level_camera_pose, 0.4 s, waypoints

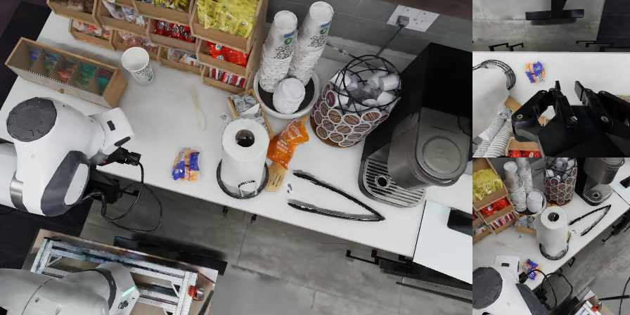R -277 742 208, 4 99 10, -96 1 27, 35. Camera 1177, 0 96 27, 100 0 0
R431686302504599510404501527035

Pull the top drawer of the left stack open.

R394709310500600494403498477034
